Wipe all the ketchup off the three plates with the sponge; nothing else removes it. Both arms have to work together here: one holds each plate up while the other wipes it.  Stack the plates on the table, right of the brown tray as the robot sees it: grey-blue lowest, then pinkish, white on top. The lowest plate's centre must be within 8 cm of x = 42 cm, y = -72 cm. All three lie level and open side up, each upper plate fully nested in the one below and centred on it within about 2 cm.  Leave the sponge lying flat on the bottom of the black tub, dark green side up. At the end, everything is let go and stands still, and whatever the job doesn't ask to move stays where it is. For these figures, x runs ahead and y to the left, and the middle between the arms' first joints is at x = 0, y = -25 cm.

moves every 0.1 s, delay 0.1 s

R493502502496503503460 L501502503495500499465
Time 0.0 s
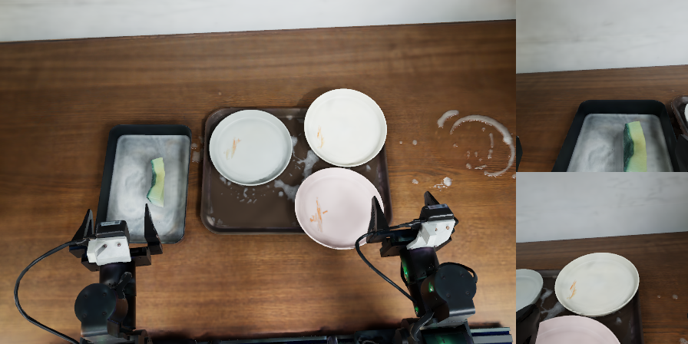C569 R564680310488511599599506511095 L439679305487509599599508513095

R486504504491506507460 L502505506490500499465
R478506507484513514460 L503506511482500498484
R479498510481522519477 L503496514480500498500
R479494514479529523489 L503494518476499497500
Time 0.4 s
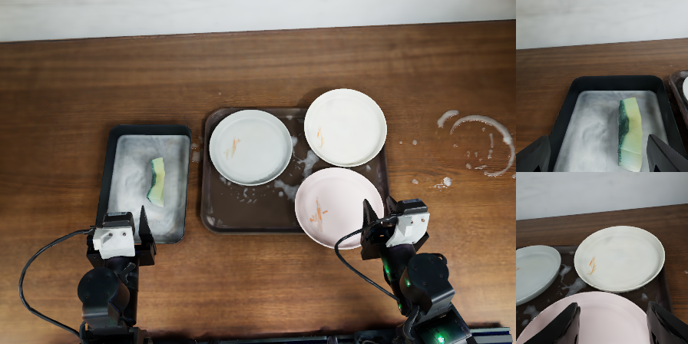C569 R553687310483528595598512514038 L441685307489527596599508510060

R479492517479535526500 L503497521473499497500
R474492518480536529500 L504498523472499496500
R466491519482536532500 L504497525473499496500
R460494519482534533500 L504496526473499496500
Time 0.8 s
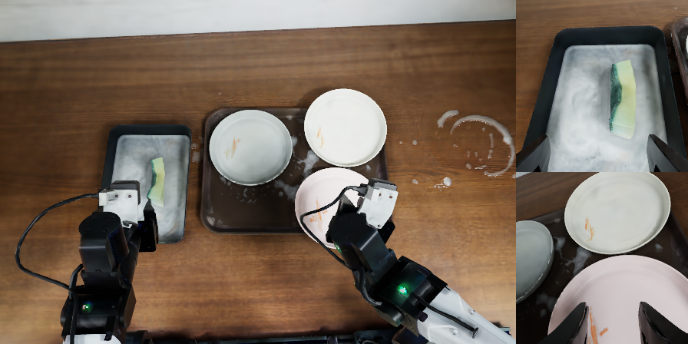C569 R543691313502559581596522481033 L442690311491562578600507506060

R453494519482533535500 L505497528474499496500
R448498517480530535500 L506497529474499496500
R444503515478528535500 L508499529473499495500
R442506514476527534500 L508498531474499495500
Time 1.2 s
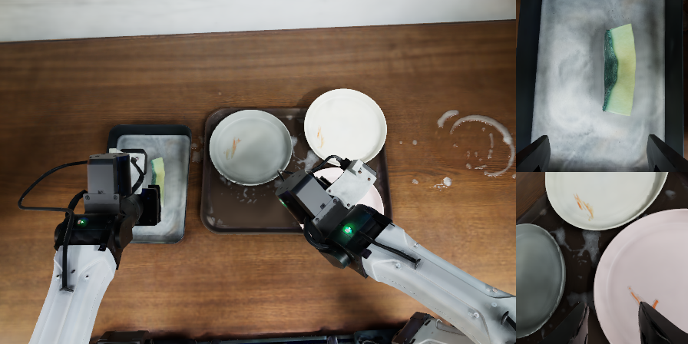C569 R530692318508579561577534446033 L443694315493589545600506504060

R442509513473526533500 L509501532474500495500
R447518515475524530500 L509502530478500495500
R452527516478521526500 L510502528481500495500
R467529512485514518500 L509501523486500495500
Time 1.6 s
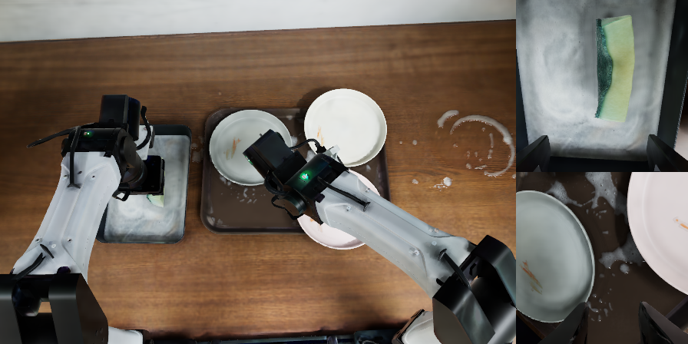C569 R514697322496593537552533421033 L444697322496599511600504503060

R479526510492509511500 L508500521490500495500
R488511508497505507500 L507499515495499496500
R494504506499504504500 L505498512
R497501506500503502500 L504498509
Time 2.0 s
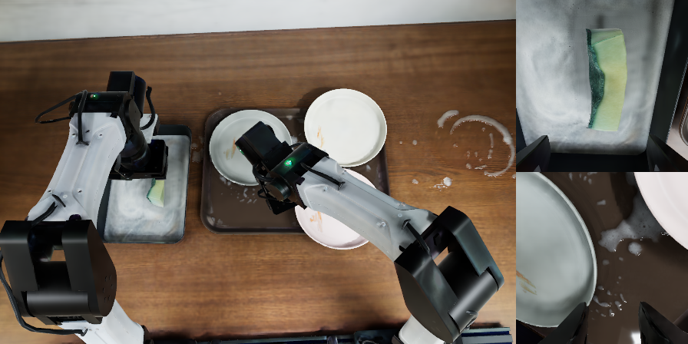C569 R508705323489596527542529414033 L446698325498600498600502502060

R497501506500503502500 L504498508
R498501506 L504498508
R498501506 L504498508
R498500506 L503499506
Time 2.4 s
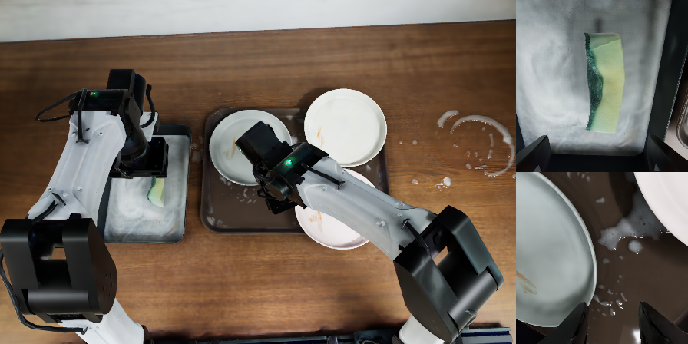C569 R507705324488596527540529413033 L446697327499600498600501503060

R498499505 L502500503
R498497504
R499498502
R499499501
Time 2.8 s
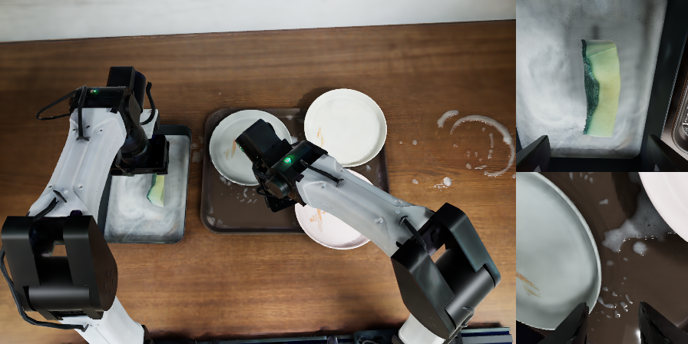C569 R507705325488595527539530413033 L447697328501600499600499503060

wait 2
R500509502501499501500 L499507501
R501518504502500502500 L499514502500501500500
R504528502 L498527502
R508536497496499497500 L497537500498502500500
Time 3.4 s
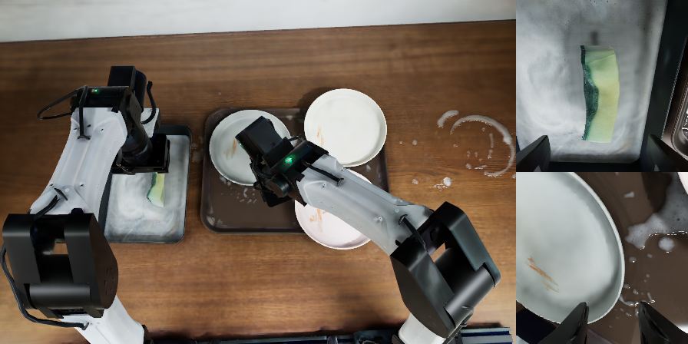C569 R505706328483593532536536414033 L447698330501600501600499503060

R506533498496499497500 L497541494496502501500
R505527499497498497500 L497538491495503501500
R504522499497498497500 L497529491496503501500
R503519500497497497500 L497523491497502501500
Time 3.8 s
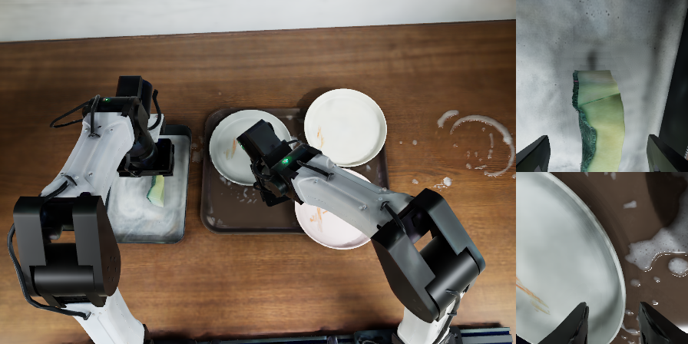C569 R504714331484594532535535413033 L447709331501600500600499503060

R503514499498497497500 L497516491497502501500
R502507499499497498500 L497512490497502501500
R501501499 L497509491497502501500
R500501499 L497509491498502501500
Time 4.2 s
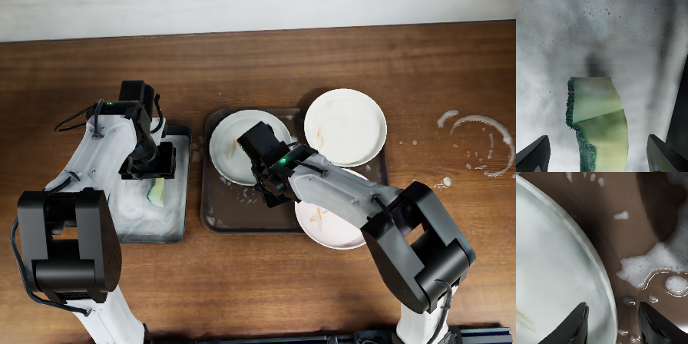C569 R505718331486595529536533413033 L447712331501600500600499503060

L497508491498502501500
L497508491497502501500
L498505493
L498503496
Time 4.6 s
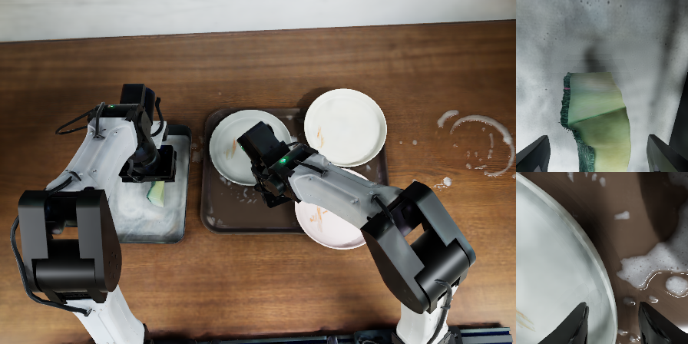C569 R505718331486595529537533413033 L447713330501600499600499502060

L498502497
hold
hold
hold
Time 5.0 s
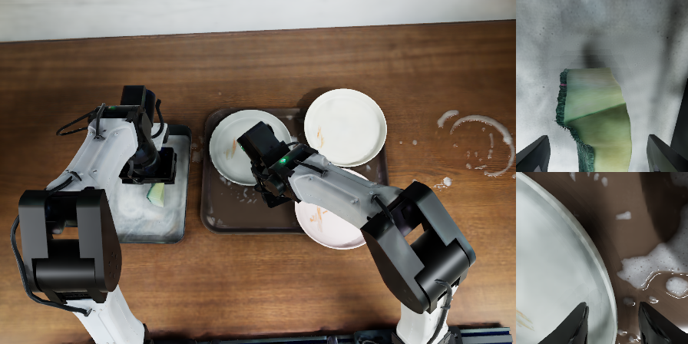C569 R505718331486595529538533414033 L447714329501600498600499501060

R501500499500500500467 L499500500500500500460
R500500499500500500467 L499500500500500500460
R501500499500500500491 L499500500500500500461
L500500500500499500477
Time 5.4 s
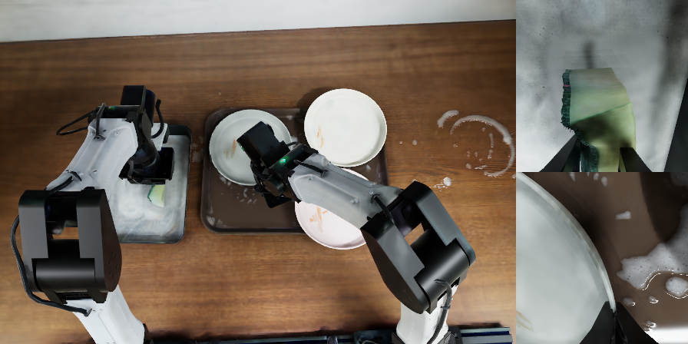C569 R505718331485595529538532414003 L447714329501600498600499500020

L500500500500499500484
L500500500500499500484
L500500500500499500484
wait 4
R501494499 L500488500
R501488499 L499477500
R501476499 L500455504
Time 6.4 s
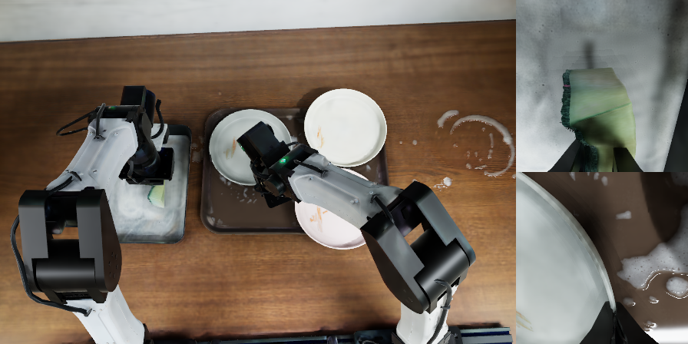C569 R505718331485595529539532414003 L447713327501600494600499501017

R500464501 L501435511506500500490
R501452505504498500498 L514426524513507498490
R503445509507494501498 L528424530518513496490
R512445511510487498498 L548438536523522494490
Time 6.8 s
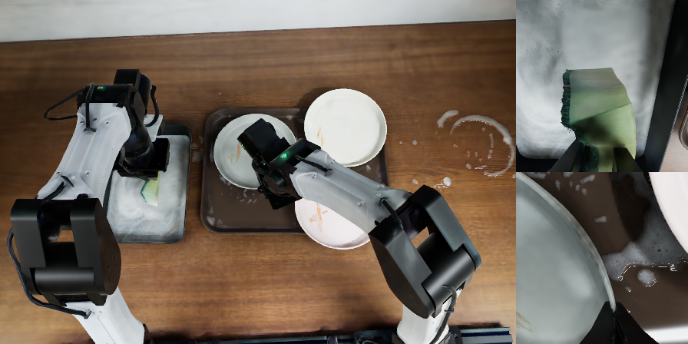C569 R508711327490597524542526413003 L448697329500600495600499498017

R523449511512482495498 L564452538524530492490
R530458509513478491498 L573461537524535490490
R535467506513475489498 L574464538524537489490
R535477501511476487498 L571467534522536489490
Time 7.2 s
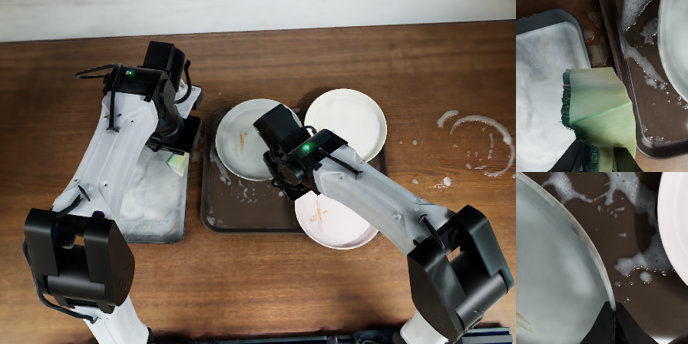C569 R516700329489594531559532425003 L468687341509598516594497467017

R532482500510479487498 L568471532520535490490
R523484501508483490498 L555479525515529492490
R517485503507487493498 L543483518512524494490
R511486504506492496498 L527485511508516495490
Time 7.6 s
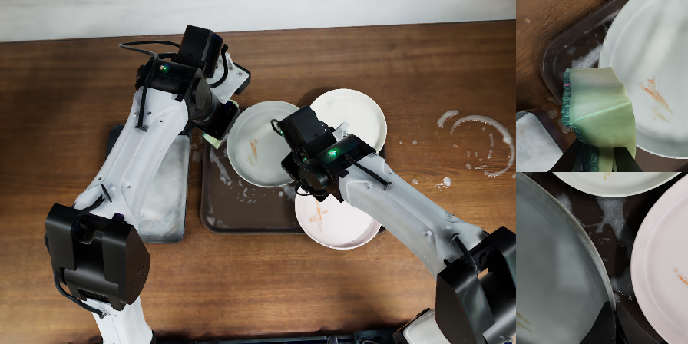C569 R523698328492594534573529438003 L484683349521594526582498443017

R507488503505496497498 L518484508507510496490
R504489503505498499498 L513485506505507496490
R503489504504500499498 L512485506505505497490
R503489503504500500498 L512485506505505496490
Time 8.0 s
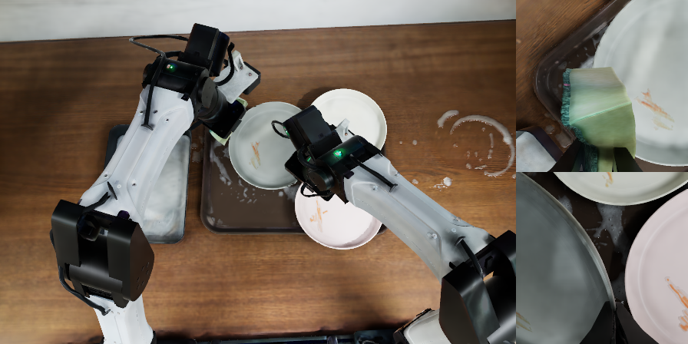C569 R525698328492593535577528443003 L487683350523593527578499437017

R503488503504501500498 L511486505504505497490
R502489503504501500498 L509489504503504497490
R502493502 L506493502502502498490
R501498501 L503498500
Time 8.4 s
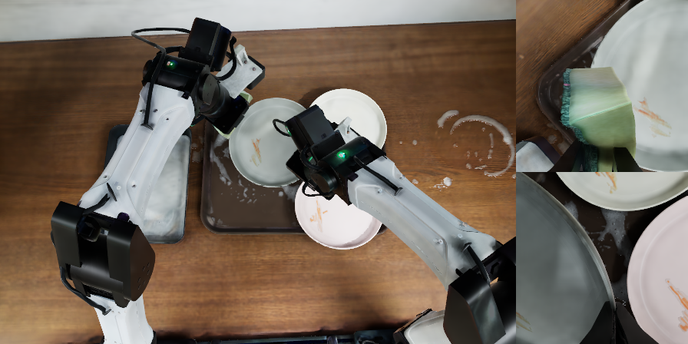C569 R525695329492592538577529444003 L489680351527592530576499435017

hold
hold
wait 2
L510500499500502501490
L521501497500505502490
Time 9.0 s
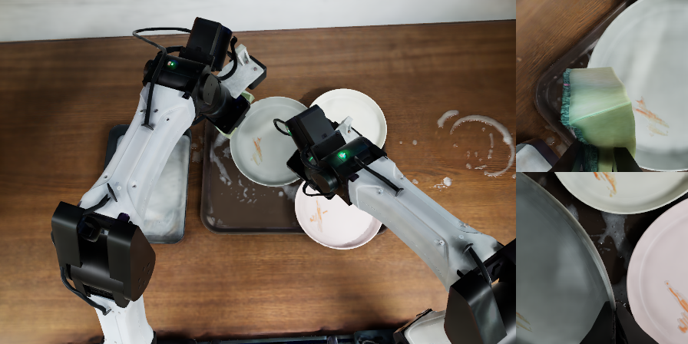C569 R526695329493592538577529444003 L490679351528592529575499434017

L533507495500507503490
L538514494500508504490
L525522499500505504490
L512527505500501504490
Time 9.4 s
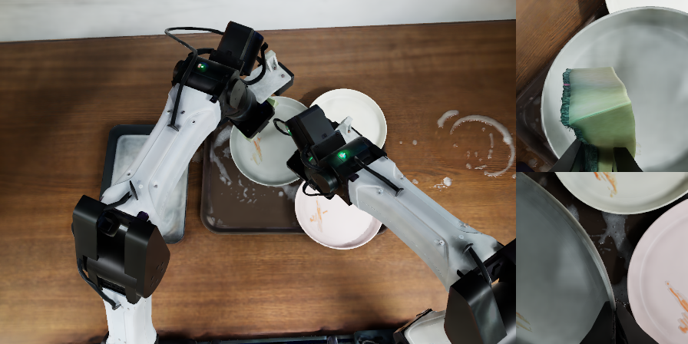C569 R526695329493592538577530444003 L504682349531592526567499425017

L500526508500498504490
L493526508499497504490
L488524498498497504490
L483522489497497504490
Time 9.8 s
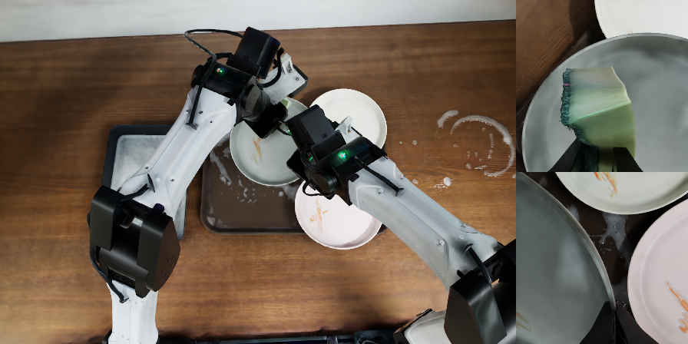C569 R526695329493592538577530444003 L507686353531590529566501425017

L482520476497498504490
R497495503 L480516466497497505490
R497494505 L483515460496497506490
R498494506 L489515461496497506490
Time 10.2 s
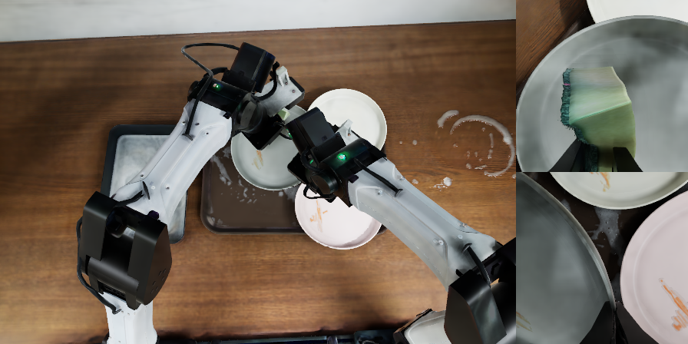C569 R526696328493593536578528444003 L506689348533590529566501425017

R499494506 L495514470496497505490
R498494505 L500510481497496504490
R497494505 L501506497497496503490
R496495504 L501502509497496502490
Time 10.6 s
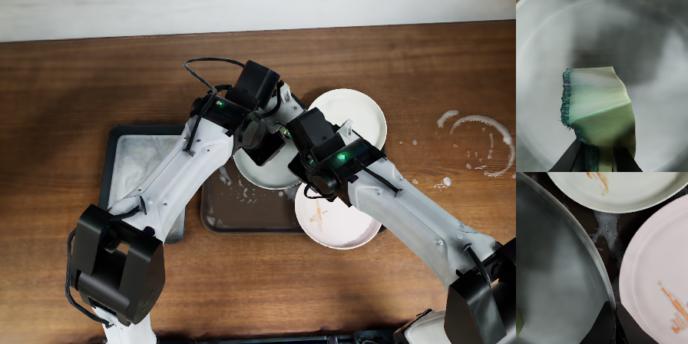C569 R527696328494593537578527444003 L506691341530591528565502424017

R496496503 L499499522497496502490
R497500499 L498501530498496501490
R496503496498498501498 L493503527499497501490
R495504494497497501498 L486504525500497500490
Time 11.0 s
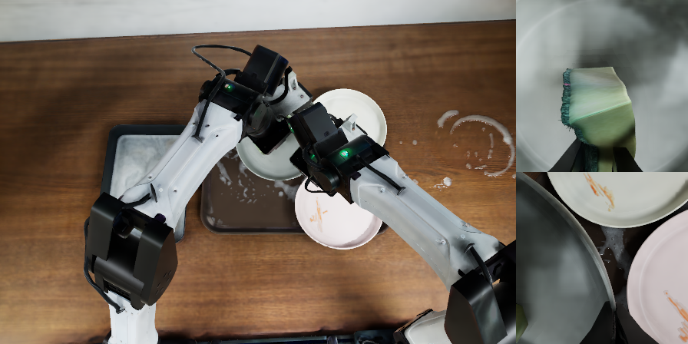C569 R528694331496591541575530441003 L508688348529592526566501425017

R493504493497496502498 L483508512500497501490
R493504493497496501498 L484511502500498503490
R495503494497496501498 L486515486499498503490
R496503495498496500498 L486517473499499504490
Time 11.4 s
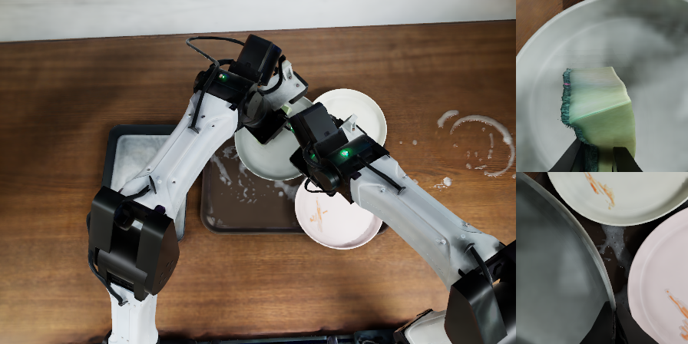C569 R528694330495592539576529441003 L507688349532591527566499425017

R495502498499497501498 L487515466499498504490
R498501500 L489516464497498505490
R502500502 L494516471496498504490
R505500504501503499498 L498516478494498503490
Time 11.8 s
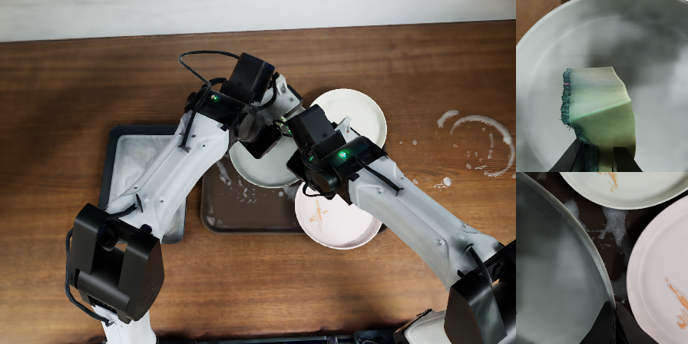C569 R525695328491593537578529445003 L504688344530590532567504426017

R506500505502504498498 L500513491493498502490
R506500505502504499498 L501511501493498502490
R505500504501504499498 L502508514494498501490
R505501502501503498498 L500507524495498501490
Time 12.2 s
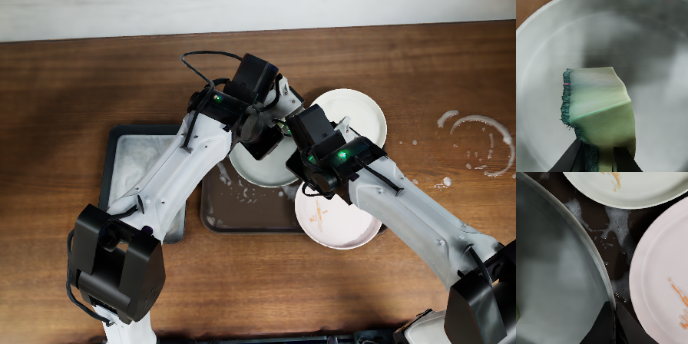C569 R525694329491592538578530445003 L505688345528591530567504426017

R504502500 L497507523496498500490
R501502498 L494506522
R498503496497498500498 L489498514
R497503495497497501498 L486491508
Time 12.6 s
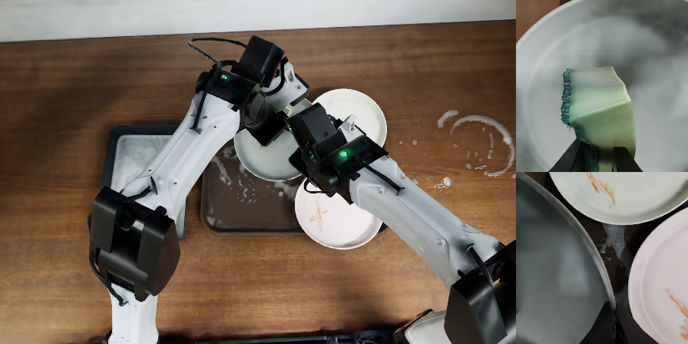C569 R527694331495591541576530442003 L507687350530592526567500426017

R497503496498497501498 L481480502500498502490
R500502497 L478469499501497501490
R503502499 L466475501501494499490
R504502500 L457481504502491498490
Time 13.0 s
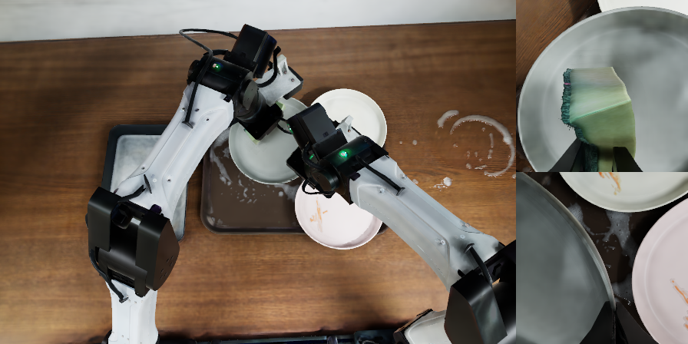C569 R525694330490592538576532443003 L502683350528593525568499427017

R504501500 L458485502502491497490
R504501500 L466488498502492498490
R504502500 L481491494501496498490
R504501500 L489493493
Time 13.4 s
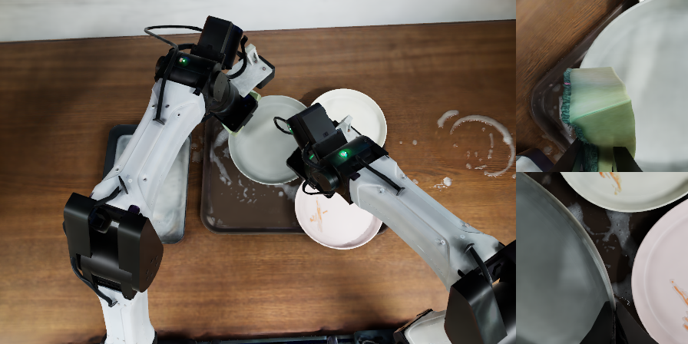C569 R525694330490592538577531444003 L492681353527592528574499433017

R504501500 L492493493
R503501499 L492492494
R502502499 L492492494
R501502499 L492492494
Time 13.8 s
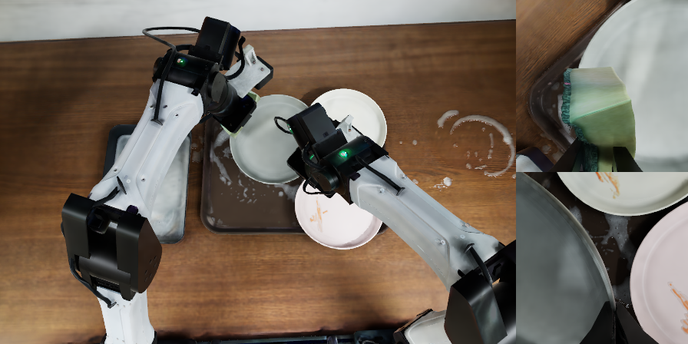C569 R526694330492592539577531444003 L492681352528592528574498433017

R501502498 L493492496
R501502498 L496495497
R500501499 L498499499
R500500500 L500502499
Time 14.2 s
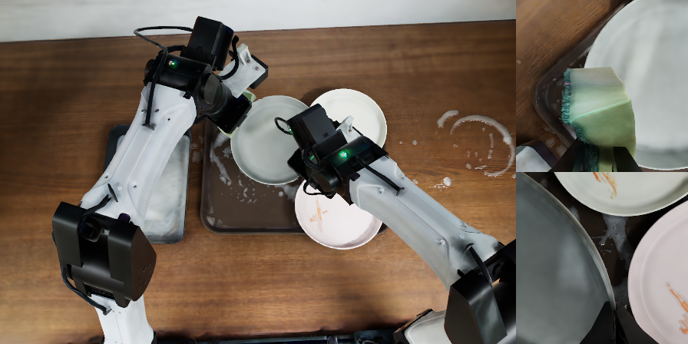C569 R526695330492592538577530444003 L490679351528591529575499434017

L500503500
L500502500
L500502500
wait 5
R512500500499502501498
R525501501499504501498
R547501502498507503498
R561500504498509505498
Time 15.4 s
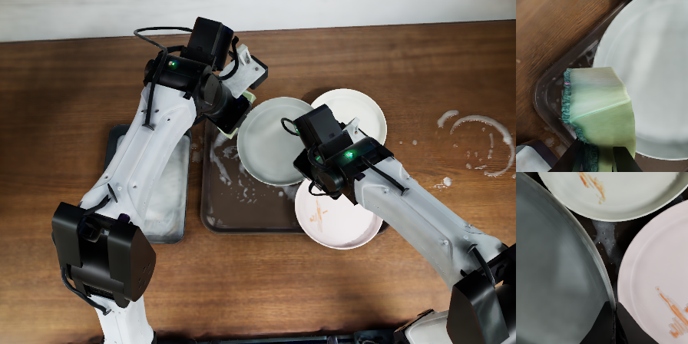C569 R533696329494593537574529439003 L490679351528591529575499434017

R570499505498509507498
R570500504498508508498
R569501503497506508498
R568502503497505508498
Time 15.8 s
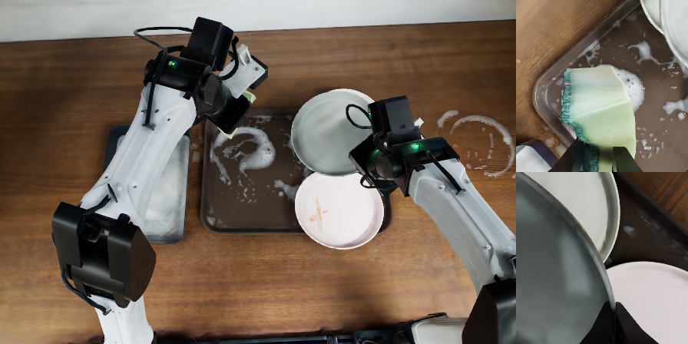C569 R558696331497593535562530428003 L490679351528591529575499434017

R567503502497505508498
R567503505498505509498
R567503509498505509498
R568501513500505509498
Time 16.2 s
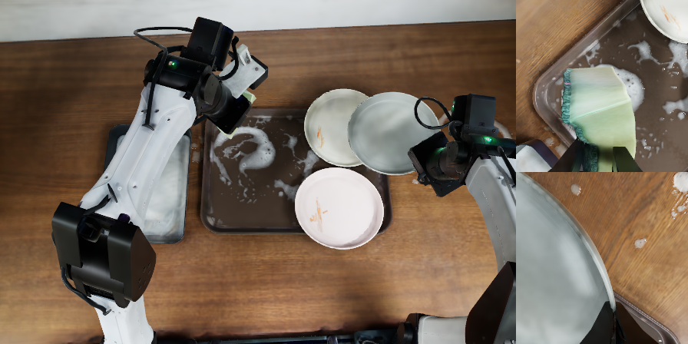C569 R584698330496595531549529418003 L490679351528591529575499434017

R569500514500505509498
R571501514501505508498
R570506514501505508498
R567511513501505508498
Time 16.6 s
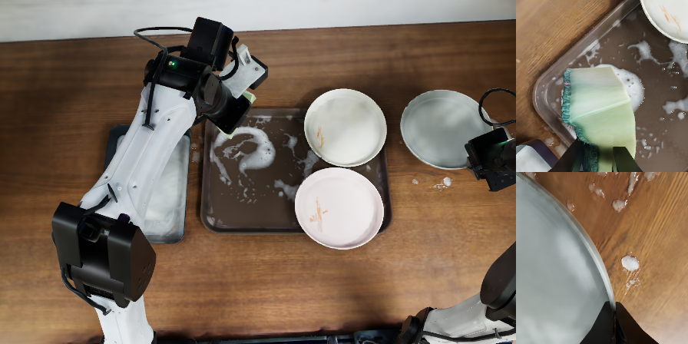C569 R609699332494596528537528411003 L490679351528592529575499434017

R547527512502503506498
R529541510503501505498
R510542508502499505498
R499540503501498506498
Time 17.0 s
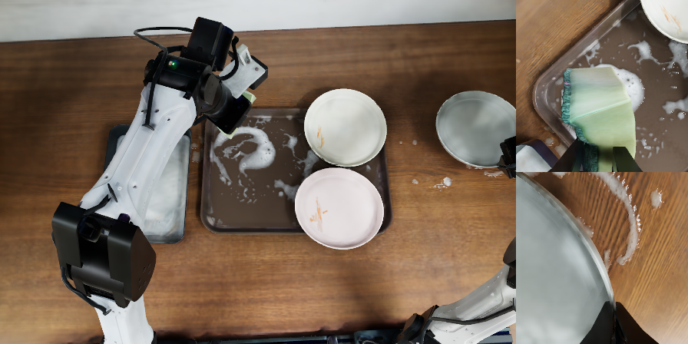C569 R627709336494596529531529410003 L490679351528592529575498434017

R496534500500499506498
R496528500500499505498
R496520500501499505498
R496514499501500505498
